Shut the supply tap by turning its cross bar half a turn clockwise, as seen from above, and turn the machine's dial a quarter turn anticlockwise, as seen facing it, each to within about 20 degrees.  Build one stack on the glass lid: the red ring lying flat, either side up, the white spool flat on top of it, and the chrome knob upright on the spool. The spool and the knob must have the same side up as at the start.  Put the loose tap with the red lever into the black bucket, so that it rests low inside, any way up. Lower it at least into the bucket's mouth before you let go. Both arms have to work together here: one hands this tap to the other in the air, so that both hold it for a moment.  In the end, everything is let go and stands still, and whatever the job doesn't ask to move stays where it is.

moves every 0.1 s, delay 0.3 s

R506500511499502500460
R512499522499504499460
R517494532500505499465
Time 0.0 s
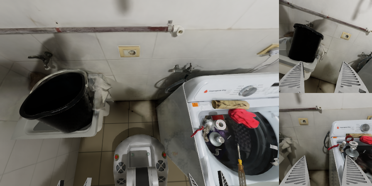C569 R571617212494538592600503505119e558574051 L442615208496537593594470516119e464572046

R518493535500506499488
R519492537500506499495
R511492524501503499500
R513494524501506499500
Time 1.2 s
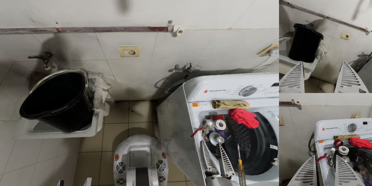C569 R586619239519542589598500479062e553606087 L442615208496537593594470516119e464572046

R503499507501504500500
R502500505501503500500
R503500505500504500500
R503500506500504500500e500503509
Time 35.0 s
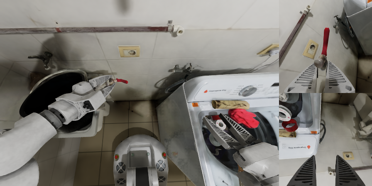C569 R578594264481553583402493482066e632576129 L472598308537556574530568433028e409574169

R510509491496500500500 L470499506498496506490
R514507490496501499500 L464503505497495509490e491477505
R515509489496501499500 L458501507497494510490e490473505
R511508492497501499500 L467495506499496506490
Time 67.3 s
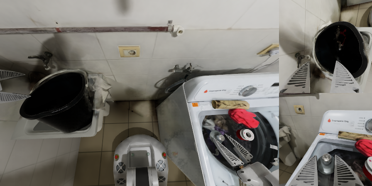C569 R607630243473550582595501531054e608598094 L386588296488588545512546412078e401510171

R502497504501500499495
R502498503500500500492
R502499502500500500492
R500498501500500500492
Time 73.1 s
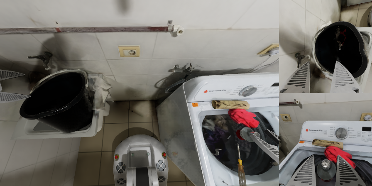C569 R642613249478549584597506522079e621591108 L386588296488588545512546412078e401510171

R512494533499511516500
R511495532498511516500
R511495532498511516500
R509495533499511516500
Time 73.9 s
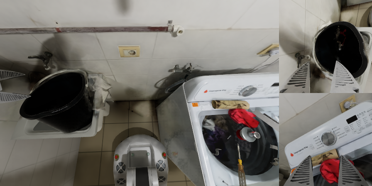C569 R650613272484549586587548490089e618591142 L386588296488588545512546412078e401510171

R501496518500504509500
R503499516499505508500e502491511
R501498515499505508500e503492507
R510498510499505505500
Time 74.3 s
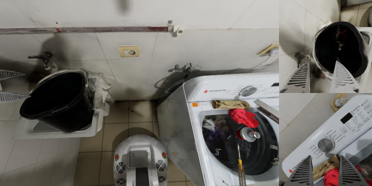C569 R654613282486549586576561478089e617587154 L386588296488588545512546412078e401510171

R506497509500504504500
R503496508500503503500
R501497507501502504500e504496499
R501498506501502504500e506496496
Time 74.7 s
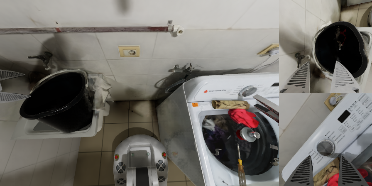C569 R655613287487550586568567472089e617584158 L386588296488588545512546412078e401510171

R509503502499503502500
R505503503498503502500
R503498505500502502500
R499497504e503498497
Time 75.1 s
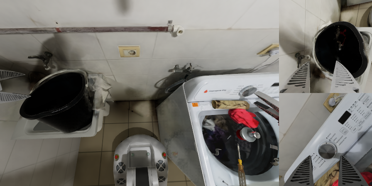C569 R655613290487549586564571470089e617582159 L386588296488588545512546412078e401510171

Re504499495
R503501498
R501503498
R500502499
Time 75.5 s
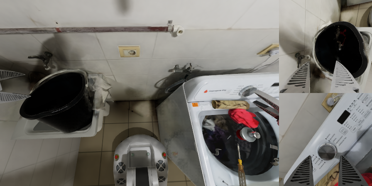C569 R655612292487549586562572469089e618581160 L386588296488588545512546412078e401510171

hold
hold
hold
hold
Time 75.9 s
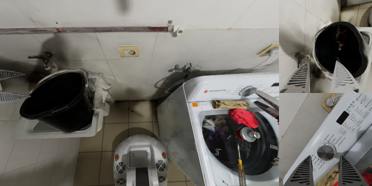C569 R656613291488549586562572468089e618581159 L386588296488588545512546412078e401510171

hold
R501505507
R501509515
R502504519
R502500519
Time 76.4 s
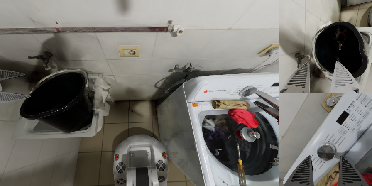C569 R656614292487549586562572468089e618581160 L386588296488588545512546412078e401510171

R502498516
R501497513
R501496510
R500497508
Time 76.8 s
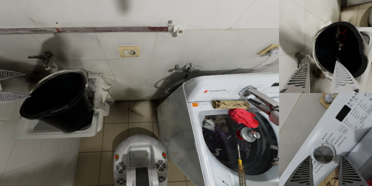C569 R655618297487550586562571468089e617579164 L386588296488588545512546412078e401510171

R500497505500500500495
R500496503500500500495
R500497502500500500492
R500499501500500500492
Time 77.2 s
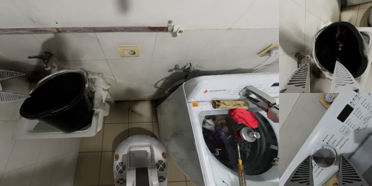C569 R656619300488549586562572468089e616577167 L386588296488588545512546412078e401510171

R499499500500500500492
R499499500500500500492
R499499501500500500494
hold
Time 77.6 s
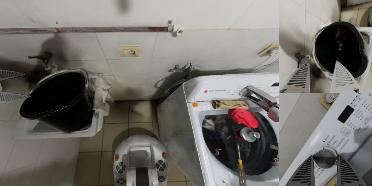C569 R656618301488549586562572468077e616576168 L386588296488588545512546412078e401510171

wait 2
R499500500500498497506
R499500500500496493500
R500500500501494488500
R500500500501493486500
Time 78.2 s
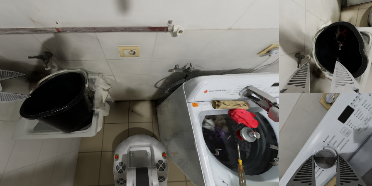C569 R656618301488549586562571468073e616576167 L386588296488588545512546412078e401510171

R500500500501492485500
R500500500501492484500
R500500500501492484500
R500500500501492484500
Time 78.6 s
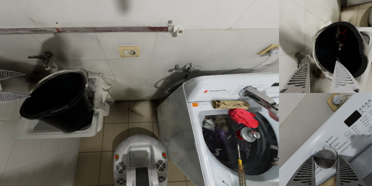C569 R656618301489551586576560474073e618577165 L386588296488588545512546412078e401510171

R500500500501492484500
R500500500501491484500
R500500500500491484500
R500499500501492484500
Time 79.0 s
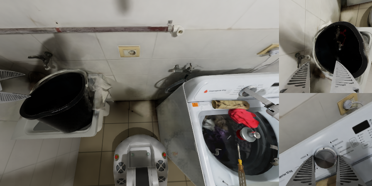C569 R656618301491552585590541485073e620577161 L386588296488588545512546412078e401510171

R500499500501492484500
R500500500501492483500
R500499500501492483500
R500500500501492484500
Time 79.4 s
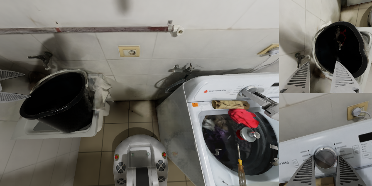C569 R656618301492553585598520497073e623577157 L386588296488588545512546412078e401510171

R500500500501492484500
R500500500501491484500
R500500500501491484500
R500499500501492484500
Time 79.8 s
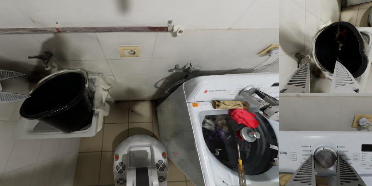C569 R656618301495553585600497508073e625577153 L386588296488588545512546412078e401510171

R500499500501492484500
R500500500501492484500
R500499500500492483500
R500499500500492483500
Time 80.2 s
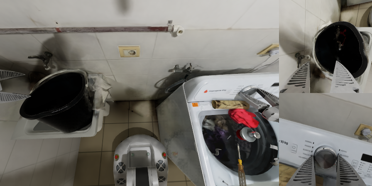C569 R656618301496553585595474520073e627576149 L386588296488588545512546412078e401510171

R500499500501493487500
R500499500501495491500e498505497
R499500500501498495517e497506499
R499500500501500499517
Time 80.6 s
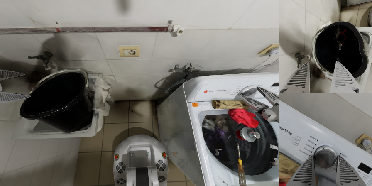C569 R656618301499552585583454530073e629574147 L386588296488588545512546412078e401510171

R499501500500500500510
hold
hold
hold
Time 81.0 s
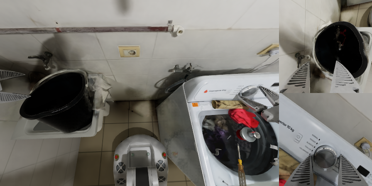C569 R656618301500552586579448532088e629575146 L386588296488588545512546412078e401510171

hold
R500494493
R500490486
R501492477
R501492473
R501492470e505497474
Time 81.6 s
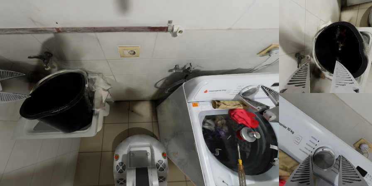C569 R656615300499551586580448531088e630574144 L386588296488588545512546412078e401510171

R500493468497499499500e501505475
R496507471496499501500
R496510478496499501500
R497507488
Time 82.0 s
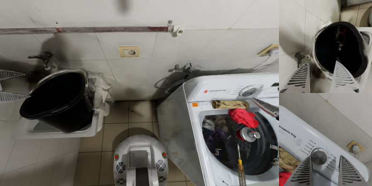C569 R658603291500549587579447530088e634570135 L386588296488588545512546412078e401510171

R497507495e498506498
R498505498e498506500
R498499501
hold
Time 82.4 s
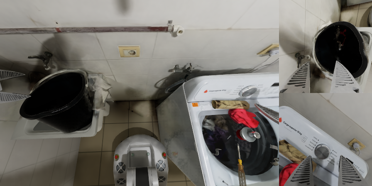C569 R658604285499552586579448532088e634571130 L386588296488588545512546412078e401510171

hold
hold
hold
hold
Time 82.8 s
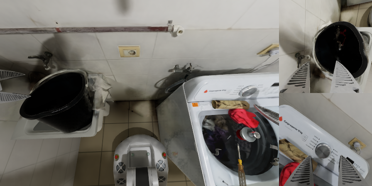C569 R658605284499552585579448532088e633572130 L386588296488588545512546412078e401510171

hold
hold
hold
hold
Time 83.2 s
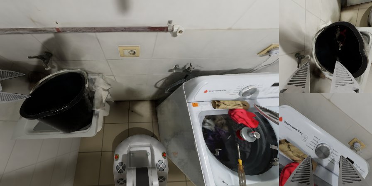C569 R657605284499552586579448532088e633572130 L386588296488588545512546412078e401510171

hold
hold
hold
hold
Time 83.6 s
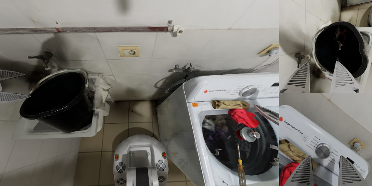C569 R657605284499552585579448532088e633572130 L386588296488588545512546412078e401510171

done
